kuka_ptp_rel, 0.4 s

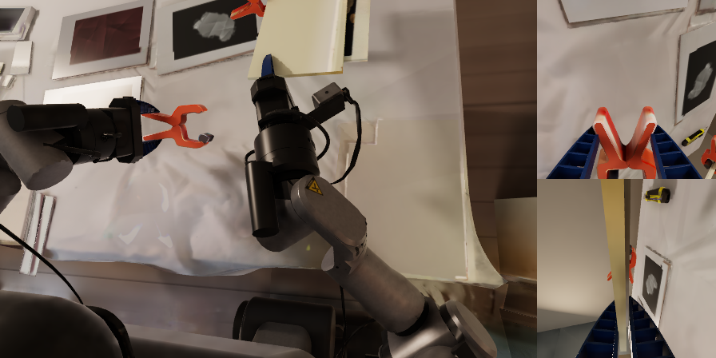R joints -17 -18 35 -123 25 51 41, 497 -32 172, 95 22 -21, -21 -5 -98, 10. L joints -33 65 -24 -122 56 80 -45, 428 229 91, 46 -12 -88, 89 -4 46, 54. Camera 158 -199 699, 24 27 -93, 6 -96 -26

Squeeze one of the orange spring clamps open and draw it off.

R: GRIP(0.0)
L: PTP_REL {A1 -1.10, A2 0.50, A3 0.15, A4 2.90, A5 5.89, A6 3.18, A7 1.63}
L: GRIP(12.8)
